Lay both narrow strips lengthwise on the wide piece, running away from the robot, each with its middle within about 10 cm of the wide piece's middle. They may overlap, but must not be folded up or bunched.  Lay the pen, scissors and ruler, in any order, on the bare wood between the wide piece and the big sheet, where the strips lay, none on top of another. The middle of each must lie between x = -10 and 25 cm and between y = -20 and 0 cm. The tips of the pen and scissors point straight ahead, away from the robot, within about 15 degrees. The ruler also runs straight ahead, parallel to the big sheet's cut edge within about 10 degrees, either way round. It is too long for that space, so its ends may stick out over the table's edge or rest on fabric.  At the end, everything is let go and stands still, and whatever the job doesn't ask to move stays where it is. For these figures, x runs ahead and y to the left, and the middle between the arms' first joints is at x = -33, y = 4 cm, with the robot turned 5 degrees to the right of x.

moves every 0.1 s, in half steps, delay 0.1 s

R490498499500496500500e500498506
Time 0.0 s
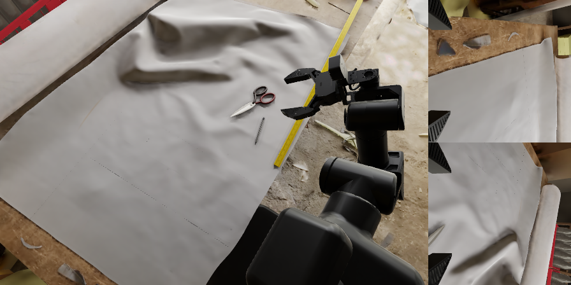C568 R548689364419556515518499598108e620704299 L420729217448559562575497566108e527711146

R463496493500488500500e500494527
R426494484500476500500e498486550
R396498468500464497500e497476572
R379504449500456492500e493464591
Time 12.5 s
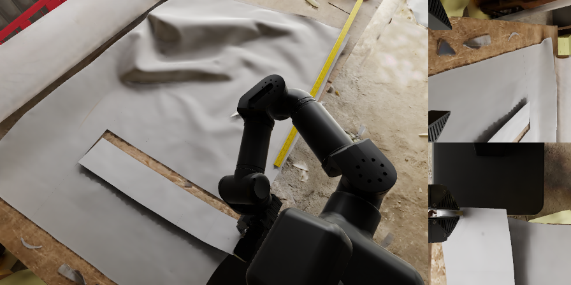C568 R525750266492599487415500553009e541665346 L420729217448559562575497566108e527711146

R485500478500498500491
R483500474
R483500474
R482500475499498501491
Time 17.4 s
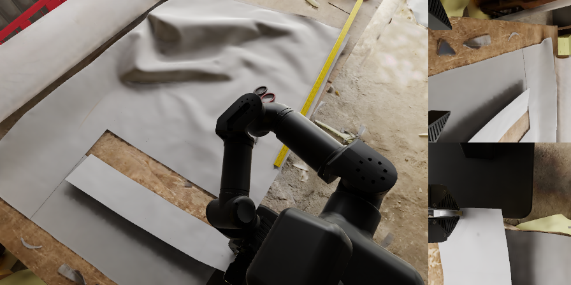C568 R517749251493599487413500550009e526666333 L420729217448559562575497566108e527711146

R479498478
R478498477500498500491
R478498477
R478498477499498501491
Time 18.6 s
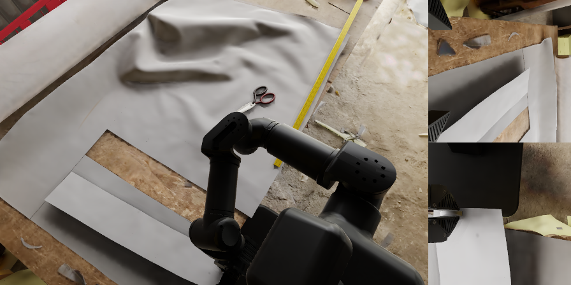C568 R507751238492599485411500546009e517670321 L420729217448559562575497566108e527711146

R488518478500498500491e499528477
R487518475497498500491
R492510485
R497502494500500500521
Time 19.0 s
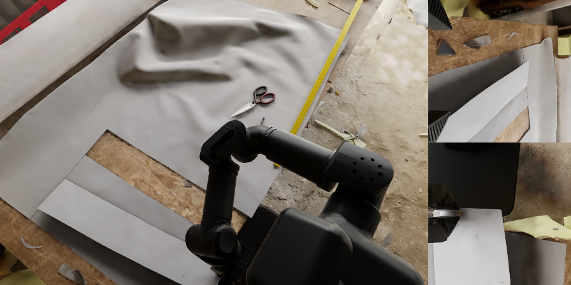C568 R505755235492598484411500545009e517673318 L420729217448559562575497566108e527711146

R497500497500500500521
R499500499500500500518
R499500501500500500508
hold
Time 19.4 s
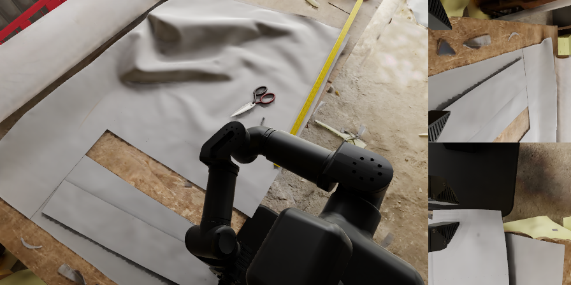C568 R504754234492598484411500545028e517674317 L420729217448559562575497566108e527711146

hold
hold
hold
R505488507
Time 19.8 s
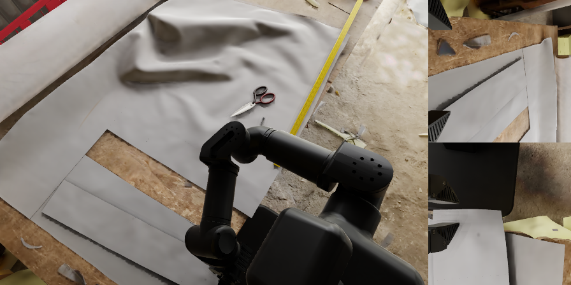C568 R504754234492598484411500545029e517673318 L420729217448559562575497566108e527711146

R508476512
R520452534504504498515
R531436555508508497515
R516460539507504498511
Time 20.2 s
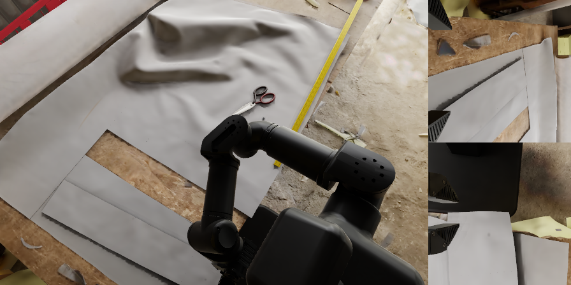C568 R509746241494599487412501548039e517669321 L420729217448559562575497566108e527711146

R501488514
hold
hold
hold
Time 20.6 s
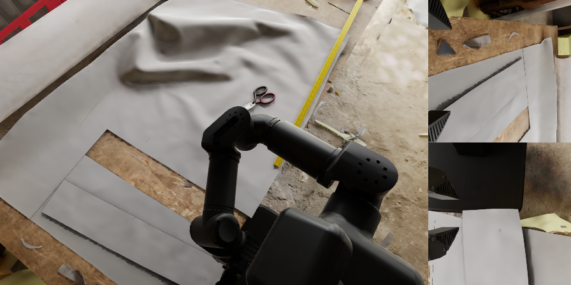C568 R509744242493599488412500548043e518665325 L420729217448559562575497566108e527711146

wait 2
R503504511e506500508
R508512539503500500500e518496527
R514522580507500501500e538488553
R527530611510502501500e559482575
R542530632510502498500e579476588
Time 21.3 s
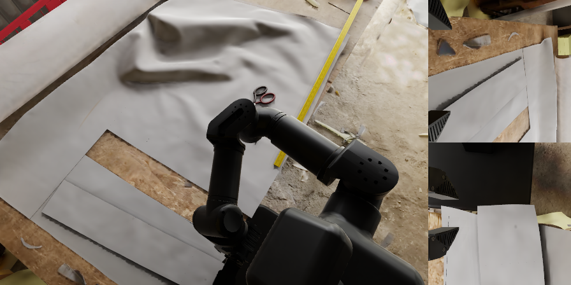C568 R512748256493599492412498548043e525663333 L420729217448559562575497566108e527711146

R559526640510504495500e598472591
R571518639510506495500e612468588
R583512626508506494500e621468578
R587506606505506494500e625470562
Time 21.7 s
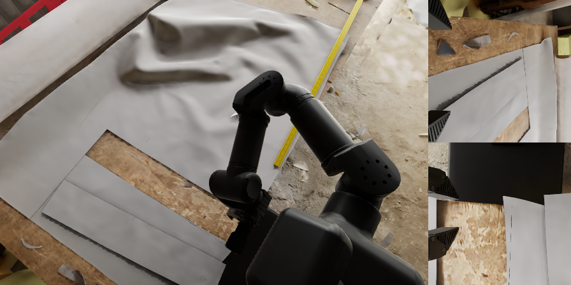C568 R525753283497600498414498550043e545657349 L420729217448559562575497566108e527711146

R585500582504506496500e620474546
R575496560503508497500e605480530
R557494538500506497500e583484519
R535496521e551490509
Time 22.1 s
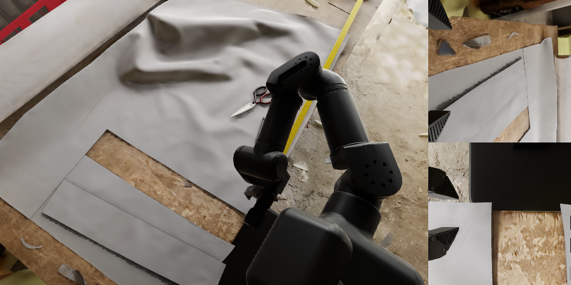C568 R540753296500600499416500554043e564653357 L420729217448559562575497566108e527711146

R513498509e520496502
R503500503
hold
hold
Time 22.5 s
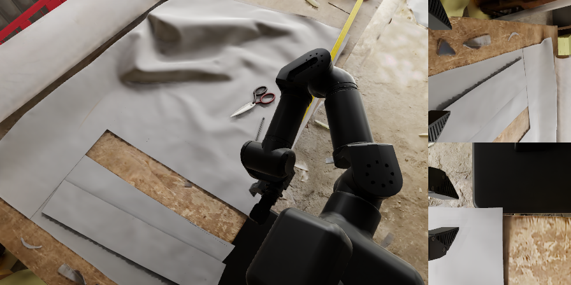C568 R542753297500600499416500554043e569653357 L420729217448559562575497566108e527711146

hold
R504510498
R507522495
R512528492501502499500
R510524495
R508514494499500499460
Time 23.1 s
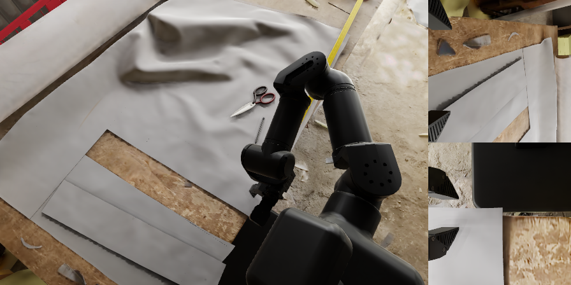C568 R543757297499600501416499555043e568654357 L420729217448559562575497566108e527711146

R503504497499500499460e494492500
R503500497499502499466e493490502
R507502498500500497485
R503502500500500500491
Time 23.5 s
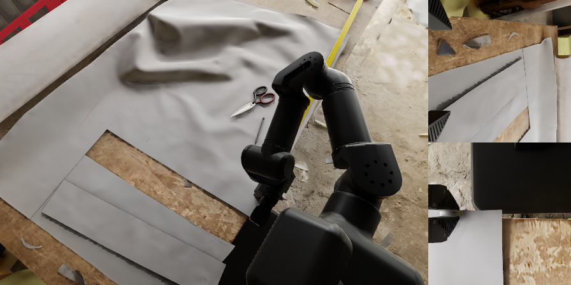C568 R543757296500600500416500555009e567654357 L420729217448559562575497566108e527711146

R503500500500500500491
R503500500500500500491
R501488501494500503491
R501476501490500505491
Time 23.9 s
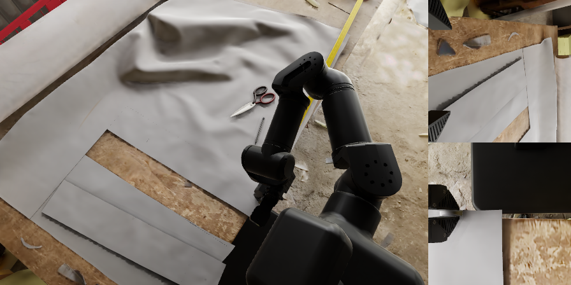C568 R543757296499600498416500555009e568653357 L420729217448559562575497566108e527711146

R482460475489500509491
R461450451489500509491
R464466462493500507491
R478488491499500507491
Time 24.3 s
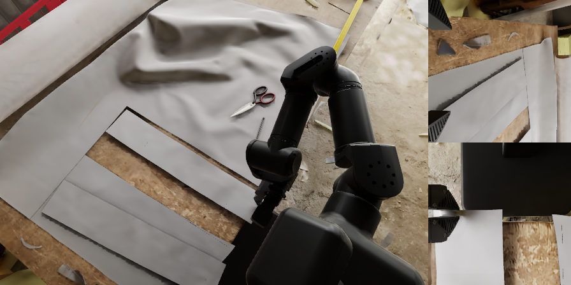C568 R540749290495600491416501555009e571651358 L420729217448559562575497566108e527711146

R493498502
R496498499
R497498497
R496498499
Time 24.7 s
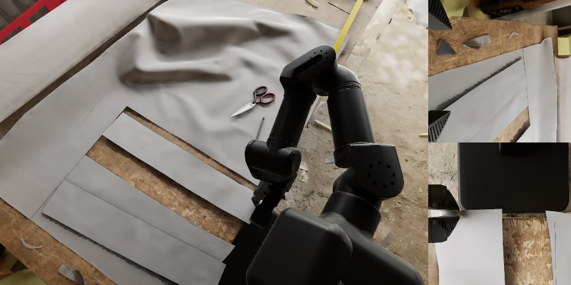C568 R539749290494599492417500555009e570650358 L420729217448559562575497566108e527711146

hold
hold
hold
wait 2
R494500489
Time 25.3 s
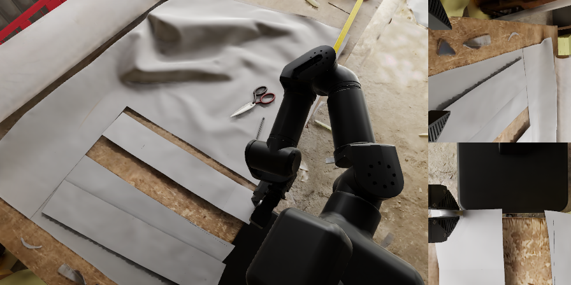C568 R539749290494599491417500555009e569650358 L420729217448559562575497566108e527711146

R488500478
R486502474499498499491
R487502475
R486502477
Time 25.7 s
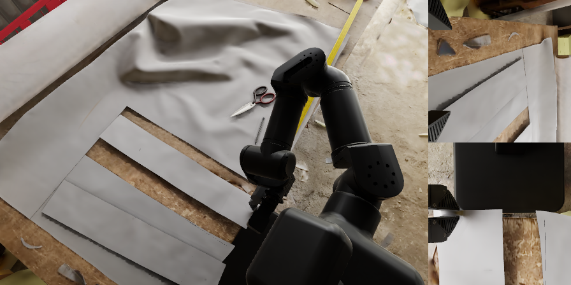C568 R536749285493599491416499555009e562651357 L420729217448559562575497566108e527711146

R486502474
R488502478499498499491
R489502479
R488502478
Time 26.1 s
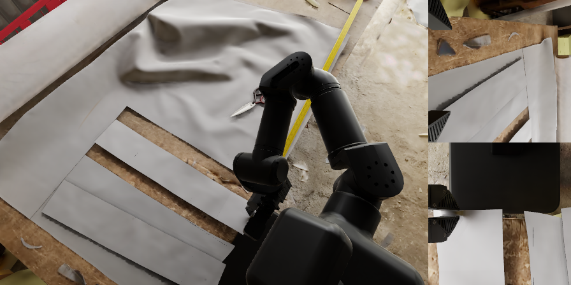C568 R533749281494599490416500554009e554652354 L420729217448559562575497566108e527711146

R486502474499498501491
R486502474
R489502474
R486502474
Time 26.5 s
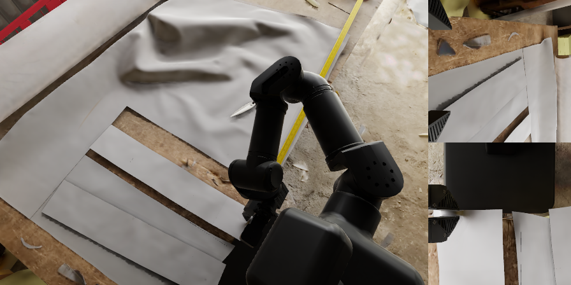C568 R530749276493599490416499554009e548652352 L420729217448559562575497566108e527711146

R489502476
R488502478
R489502476499498499491
R486502474e475510486
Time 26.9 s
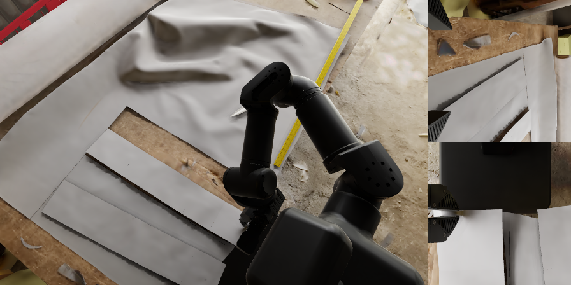C568 R527749271493599489415499553009e541653348 L420729217448559562575497566108e527711146

R486500474
R486500474
R486502474497498500491
R490502478
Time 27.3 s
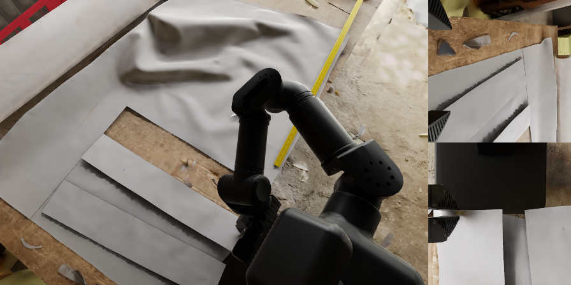C568 R524749266493599488415500552009e536654345 L420729217448559562575497566108e527711146

R489502479
R487502475
R484502472
R486500474
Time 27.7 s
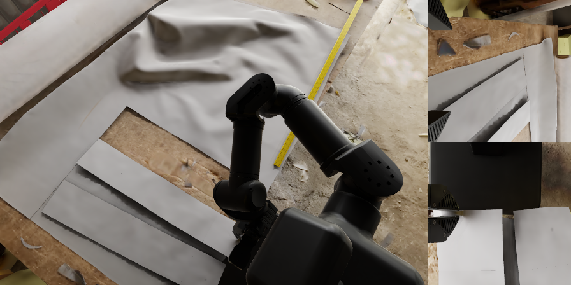C568 R521749262493599488415500552009e531655342 L420729217448559562575497566108e527711146

R486500474499498501491
R486502474
R488502478
R488502478
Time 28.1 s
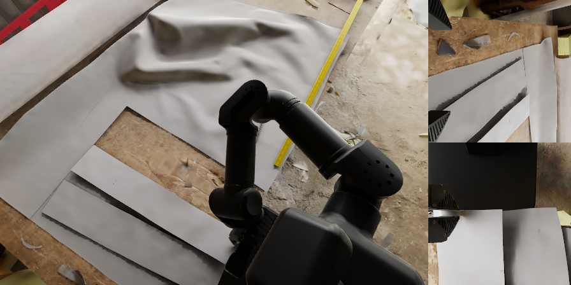C568 R518749257492599487414500551009e526656337 L420729217448559562575497566108e527711146

R487502475
R486500474
R486500474497498500491
R484502472
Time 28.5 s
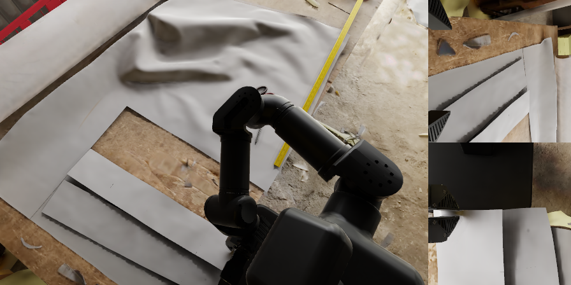C568 R515749252492599487414500551009e522656333 L420729217448559562575497566108e527711146

R486502474
R490500478
R489508479
R489514479503500497491e486524474
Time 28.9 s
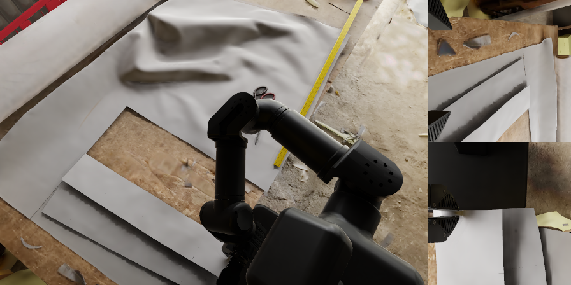C568 R512749248492599486414500551009e519657329 L420729217448559562575497566108e527711146

R488518478e484528470
R490518475503498497491
R489518476
R489518479503498497491
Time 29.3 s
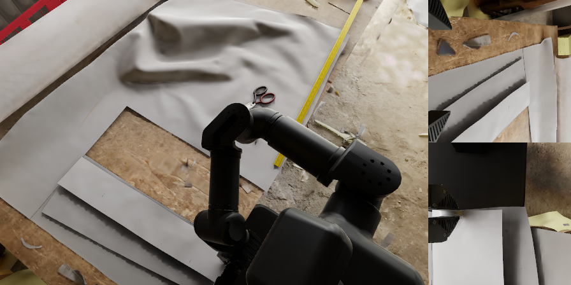C568 R509752243493599488413500550009e516660324 L420729217448559562575497566108e527711146

R492518482504500496491
R497512489503500497521e496526483
R503506497501500499521e504524496
R504502498500500497518
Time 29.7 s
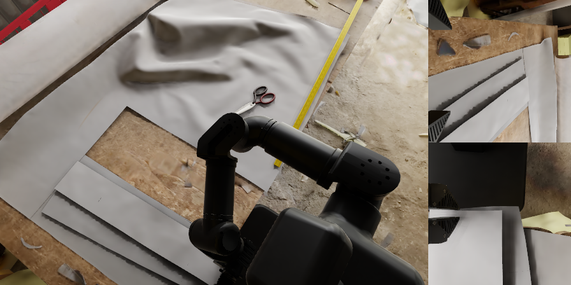C568 R508755241494599489413500550022e514663320 L420729217448559562575497566108e527711146

R501502501500500500508
hold
hold
hold
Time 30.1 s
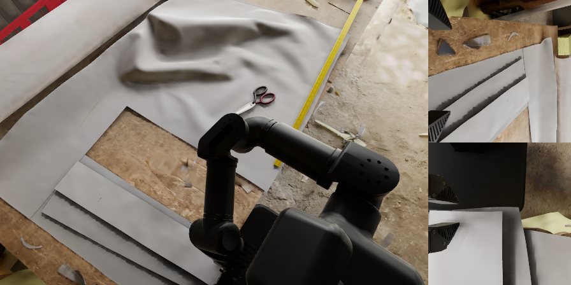C568 R508755241494599489413500550029e515664320 L420729217448559562575497566108e527711146

hold
R505488507
R508476515
R517452537500506500535
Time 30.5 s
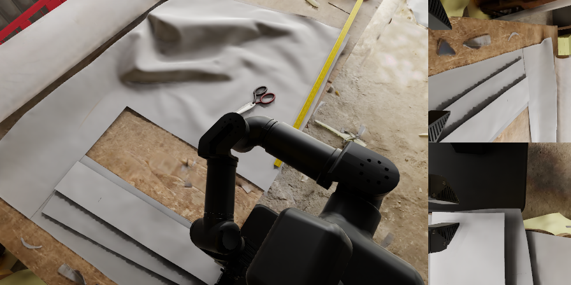C568 R509753242495599489413501550029e517662323 L420729217448559562575497566108e527711146

R527436557500512500535
R533432573499524504526e562470586
R537434582499534504510e585474596
R528462550497520500500
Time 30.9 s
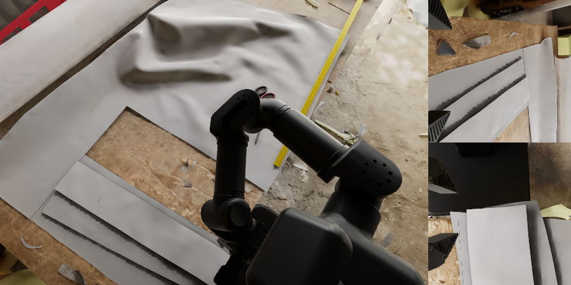C568 R517740256493599490423500563062e524657334 L420729217448559562575497566108e527711146

R505486515
R497496500
hold
hold
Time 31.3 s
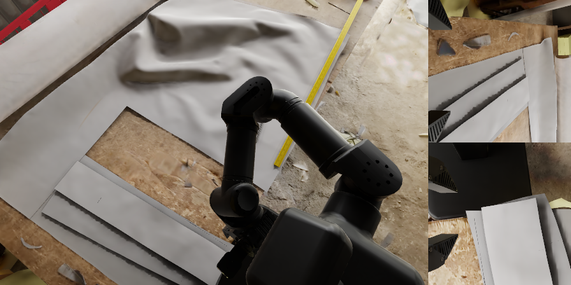C568 R517738258492599490424501565063e529656340 L420729217448559562575497566108e527711146

hold
R493502507501504501500e503498503
R477508528503516500500e513496512
R453518560506534497500e530492524
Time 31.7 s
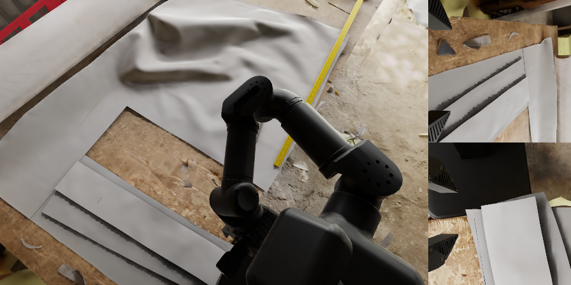C568 R514739261491599491429500570063e532654342 L420729217448559562575497566108e527711146

R430526598510550495500e546486536
R419532637510564495500e560482544
R414532678511578497500e577478549
R420530722513590498500e590478549
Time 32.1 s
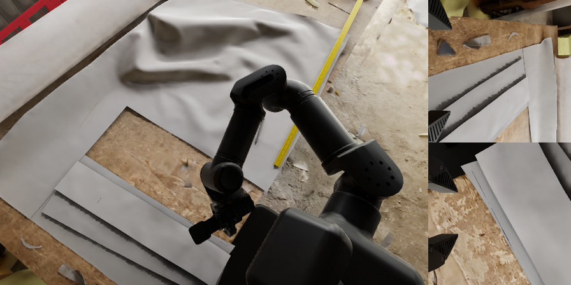C568 R500744285493600500461497592063e542652349 L420729217448559562575497566108e527711146

R441524759511598499500e603476547
R472516796511604502500e617478541
R515508821513610506500e625480532
R568500834512612511500e631484522
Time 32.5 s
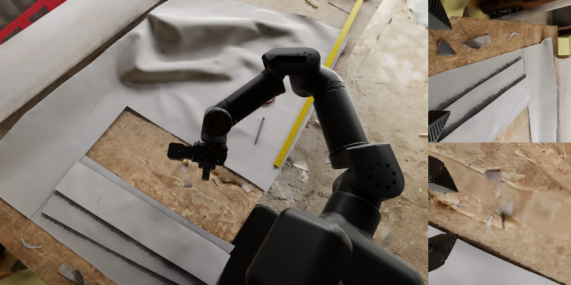C568 R493748342495599512532490594063e562648356 L420729217448559562575497566108e527711146

R560498702507566507500e581490509
R595492699507568507500e579494502
R651486745509590511500e605496495
R633490699510570507500e583500494
